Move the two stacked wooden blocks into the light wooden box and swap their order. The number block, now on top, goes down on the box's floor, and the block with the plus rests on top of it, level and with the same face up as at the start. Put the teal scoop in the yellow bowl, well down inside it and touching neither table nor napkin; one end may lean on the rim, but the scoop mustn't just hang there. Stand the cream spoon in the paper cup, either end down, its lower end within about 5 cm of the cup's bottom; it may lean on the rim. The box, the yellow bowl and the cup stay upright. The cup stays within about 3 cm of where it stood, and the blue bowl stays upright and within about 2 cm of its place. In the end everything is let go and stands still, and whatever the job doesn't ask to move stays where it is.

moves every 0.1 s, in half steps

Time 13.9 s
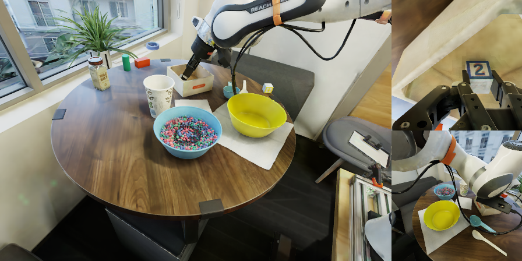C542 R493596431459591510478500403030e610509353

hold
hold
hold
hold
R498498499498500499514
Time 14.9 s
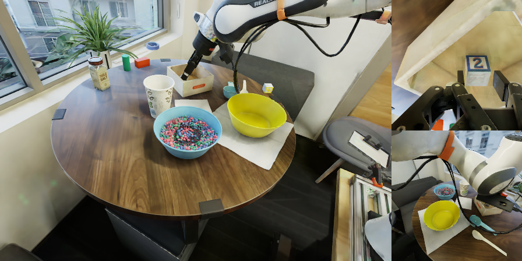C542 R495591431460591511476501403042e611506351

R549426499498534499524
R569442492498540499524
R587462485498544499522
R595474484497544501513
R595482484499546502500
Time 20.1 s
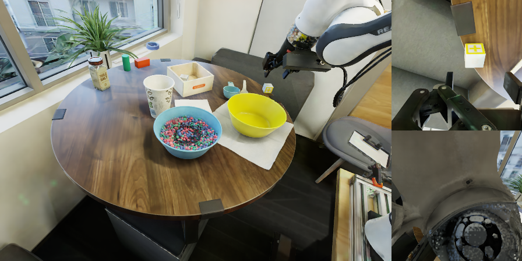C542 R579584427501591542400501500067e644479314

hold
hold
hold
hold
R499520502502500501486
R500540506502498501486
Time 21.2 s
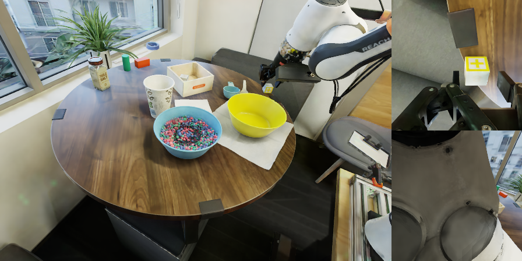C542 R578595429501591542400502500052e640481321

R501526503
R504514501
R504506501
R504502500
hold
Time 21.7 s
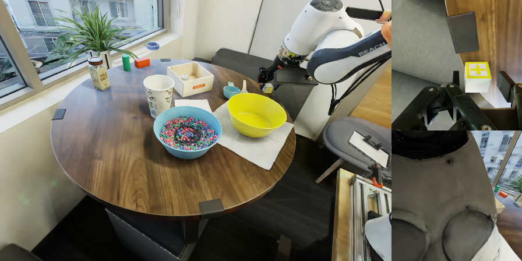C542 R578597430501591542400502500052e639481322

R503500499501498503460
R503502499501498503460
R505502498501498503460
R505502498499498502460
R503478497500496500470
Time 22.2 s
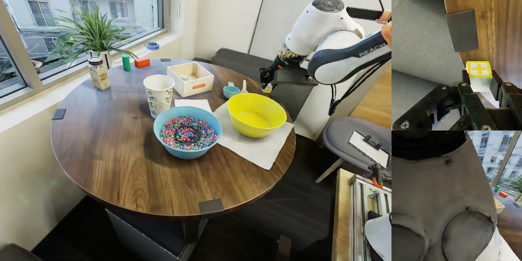C542 R578597430500590543400500499030e639481322

R502454494500492500471
R481436495500480500471
R462420494498470499490
R439424492498464499490
R422434492499460497490
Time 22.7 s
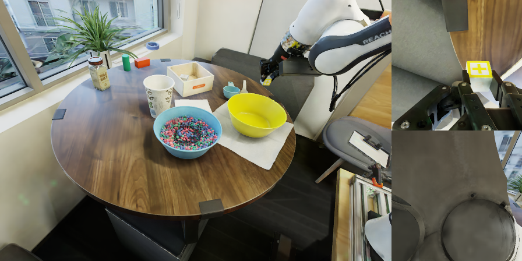C542 R573588431493590543401499486030e640480319

R414448491497460497490
R408460494495458496490
R403468496495458496490
R400476499495458496490
R395482501495458496490
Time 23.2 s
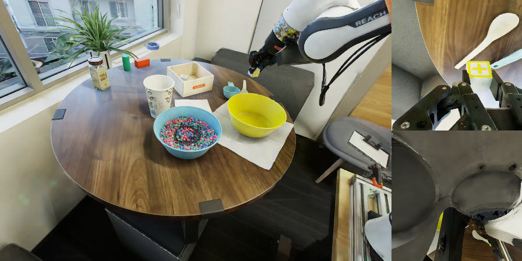C542 R558581430482589542407499462030e638481320

R392486503493458495490
R390488502493458495490
R390488502495458496490
R389490501495456496490
R389490501495456496490
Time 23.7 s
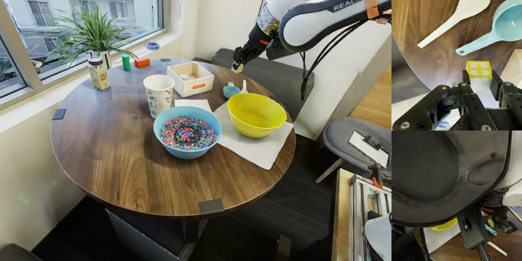C542 R541578431474589537420501441030e632483325

R387490500495456496490
R387488500494456498490
R385488500494456498490
R386488498493456497490
R385488500493456497490
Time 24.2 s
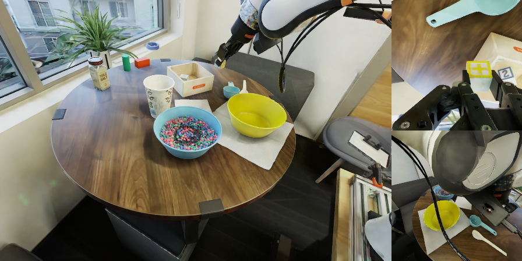C542 R525576431467590529437502423030e626487332

R383488499494456500490
R383488499494454500490
R387490499494456500490
R413494499494466500490
R419494500493470502490
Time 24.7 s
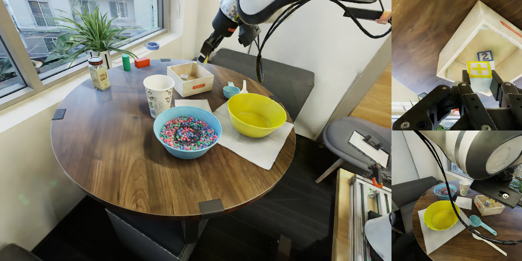C542 R509575432463590522455503411030e619493339

R426496498493472502490
R429496495491472501490
R437496491491476501490
R443500492491478501490
R450502490493480502490
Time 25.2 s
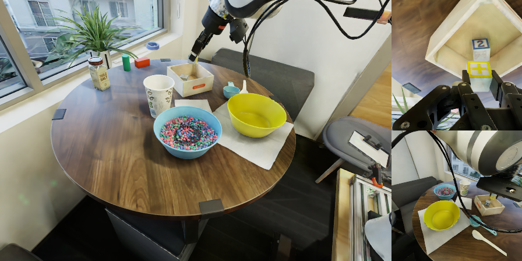C542 R500575433461591517466503406030e614499344

R457504490493480502490
R460506487493482502490
R463506486493482502490
R463506486493484502490
R465504485491484501490
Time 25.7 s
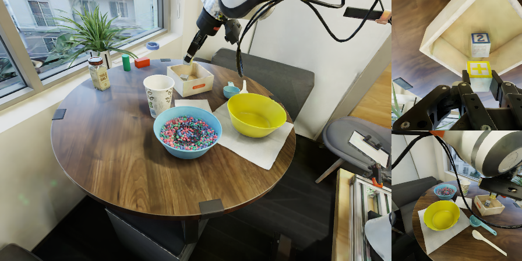C542 R496576433461591515472504404030e612502346

R471500485491486501490
R478498485492490504490
R480496484492492504490
R483496483492492504490
R483496483493492502490
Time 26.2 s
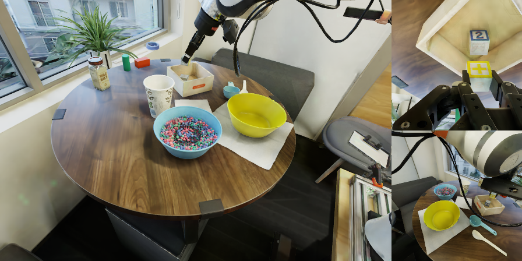C542 R494577433460591512475502403030e611504348

R486496486493494502490
R492498493
R497500497
hold
hold
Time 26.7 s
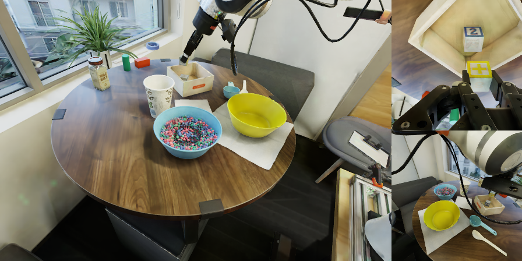C542 R493576432459591509477499403030e610505348

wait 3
R503518499
R503534497
R503546497503498499490
R503542497
R503538499
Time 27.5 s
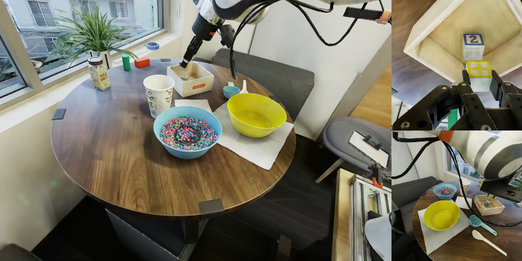C542 R493582431460591508479499402030e610506349

R503530499
R503526499
R503524499
R504520500
R504520500
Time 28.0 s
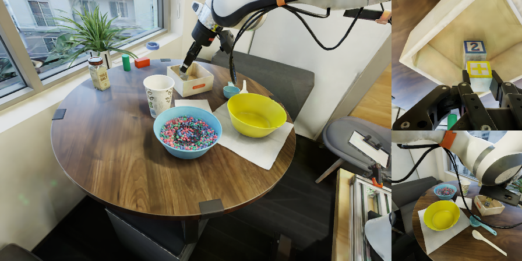C542 R493586431460591508479499402030e609507350

R503522499
R503520499
R503514499
R502510501
R502504501
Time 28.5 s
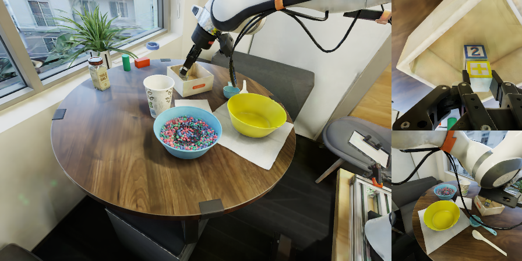C542 R493588431460591508479499402030e609507350

R502504501
R502504501
R504504500
R506502496
R507502494
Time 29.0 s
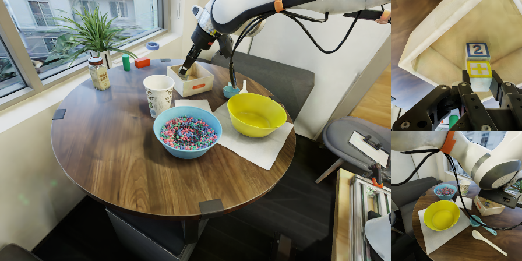C542 R492588432458590510478500402030e609507350

R509502493
R509502493
R508502495
R506502496
R505502498
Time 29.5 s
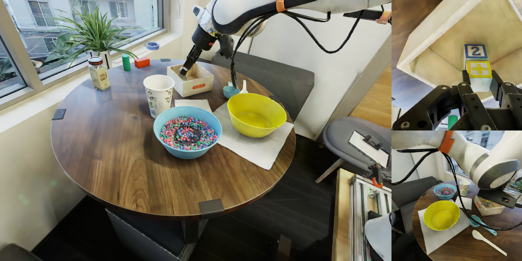C542 R493588431459590510478501402030e609506349

R504502500
hold
hold
hold
R502502501498500499515
R502502501498500499515
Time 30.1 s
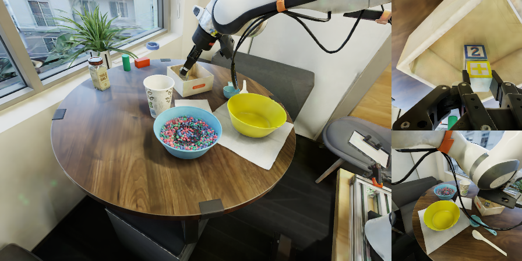C542 R493588431459591510478501402032e610506349

R502478501498500499515
R499450504500500500508
R507430503499516497500
R518418503498530495500
R534426500496544494516
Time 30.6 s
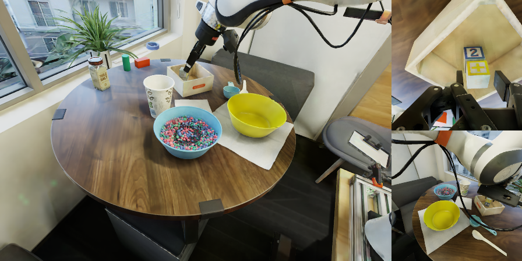C542 R497583431462592510472498404045e611503347

R546438498496552492516
R555454495495556490515
R562466493495556490505
R566470490493556489500
R566470490495556492500
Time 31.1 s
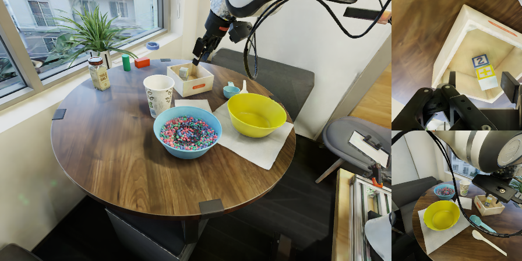C542 R508577431472595515442496418060e614497341

R566470490495556492500
R566472488494556493500
R564474488494556493500
R564476488493556495500
R562480489493556495500
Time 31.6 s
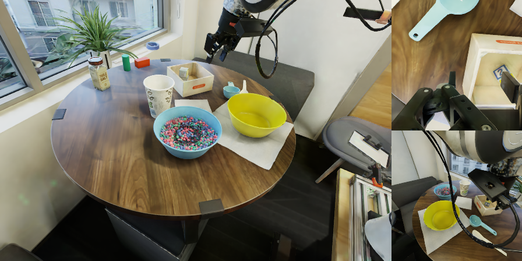C542 R522575429482597515418493443060e618492336

R560482488493556495500
R560488488493556497500
R557492489494556498500
R555502491494554498500
R550508491494554500500
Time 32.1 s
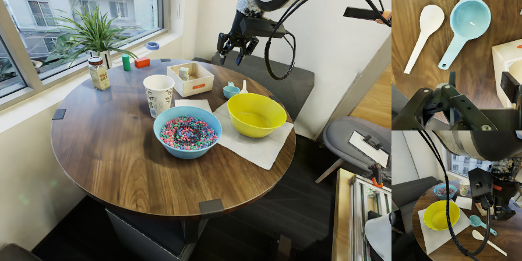C542 R535576428488599512404492475060e623489333

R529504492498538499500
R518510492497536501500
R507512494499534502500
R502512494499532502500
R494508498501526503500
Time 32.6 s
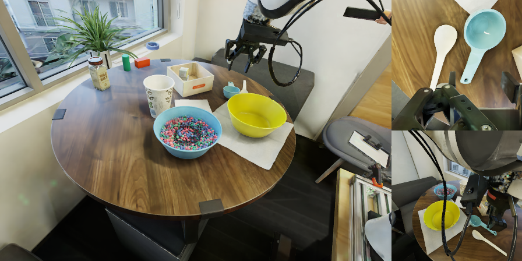C542 R543582427492599509400492496060e624488332

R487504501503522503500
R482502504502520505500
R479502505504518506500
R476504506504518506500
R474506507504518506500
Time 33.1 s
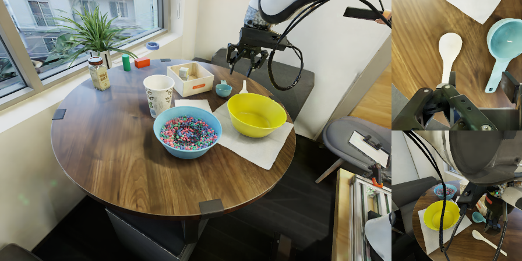C542 R545585426493599508401493507060e624488332

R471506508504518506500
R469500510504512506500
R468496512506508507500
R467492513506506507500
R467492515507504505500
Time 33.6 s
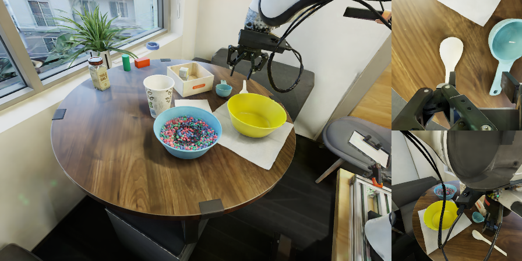C542 R546586425493600507401493513060e624488332

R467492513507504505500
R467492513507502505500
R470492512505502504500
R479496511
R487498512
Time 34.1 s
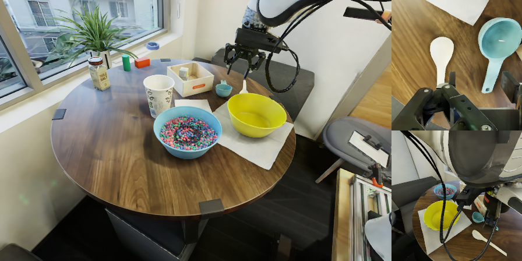C542 R542585426491599509401490514060e624488332

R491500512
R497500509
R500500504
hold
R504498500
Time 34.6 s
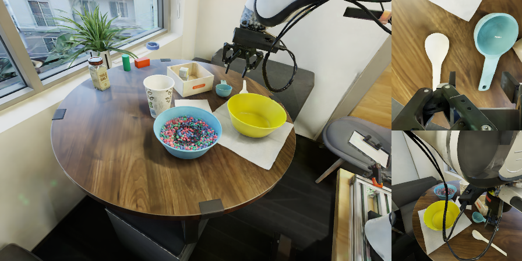C542 R541585427491599510402490514060e623489333

R505498498
R503498497
R503498497
R503498497
R503498497
R503498497
R503498497
R492502504487500500479
R479506509475498504479
R461514519463498508481
R446526529456496509492
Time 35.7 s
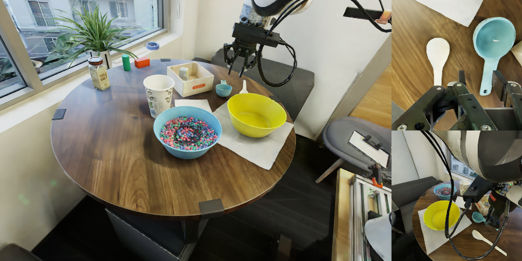C542 R540585426491600498402491516039e621491336

R446550529465494508500
R450570526474494507500
R458574516485494505500
R466564506492496505500
R474544501496496505500
